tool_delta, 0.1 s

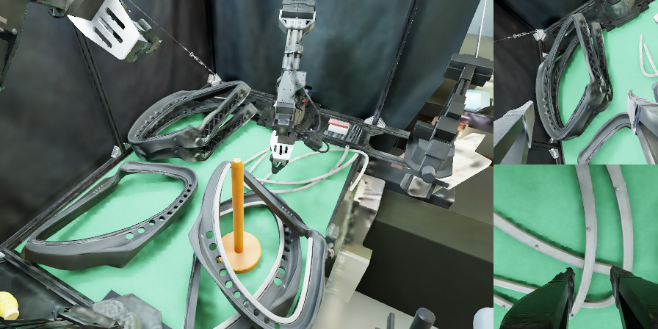R 89 646 682, 0 100 0, -14 0 -99, 23. L -171 175 508, 30 47 83, 69 50 -53, 67. Camera 723, 0 68 73, 100 -1 0

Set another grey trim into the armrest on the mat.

R500502513500500500499 L500500500500500500501
